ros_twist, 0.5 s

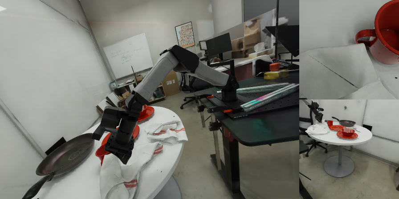R 529 259 62, 63 9 -78, 15 -99 1, 30. Camera 280 567 391, 22 -93 -30, -94 -12 -30

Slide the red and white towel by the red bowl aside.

twist: {linear: {x: -0.005, y: -0.002, z: 0.074}, angular: {x: -0.01, y: 0.01, z: 0.00}}
gripper: {position: 0.030}
